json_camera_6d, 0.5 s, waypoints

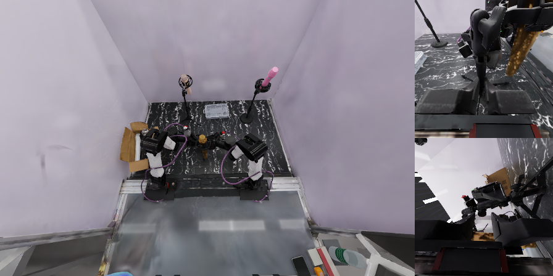R -25 16 952, -90 -36 26, -14 78 61, 44. L -52 31 1001, 99 8 -7, -11 86 -50, 13. Camera 977, -2 -50 -87
{"right": {"position": [-0.025, 0.016, 0.952], "rotation": [0.420, -0.508, 0.752, -0.141, 0.782, 0.608], "gripper": 0.044}, "left": {"position": [-0.052, 0.031, 1.001], "rotation": [-0.017, -0.507, -0.862, -0.107, 0.858, -0.502], "gripper": 0.013}}

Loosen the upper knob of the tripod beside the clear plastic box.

{"right": {"position": [-0.026, 0.015, 0.952], "rotation": [0.420, -0.514, 0.748, -0.144, 0.776, 0.614], "gripper": 0.000}, "left": {"position": [-0.053, 0.051, 1.010], "rotation": [0.017, -0.601, -0.799, -0.120, 0.792, -0.598], "gripper": 0.000}}
